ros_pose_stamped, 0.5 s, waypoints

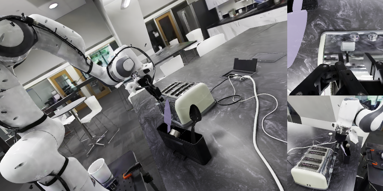R 486 246 205, 17 2 -99, -9 100 0, 40. Camera 304 -536 522, 14 94 -30, 84 -27 -47
pose: {position: {x: 0.4856, y: 0.2462, z: 0.2052}, orientation: {x: -0.044, y: 0.995, z: 0.006, w: 0.086}}
gripper: {position: 0.0403}

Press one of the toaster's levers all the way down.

pose: {position: {x: 0.4866, y: 0.2474, z: 0.1974}, orientation: {x: -0.044, y: 0.995, z: 0.005, w: 0.086}}
gripper: {position: 0.0000}
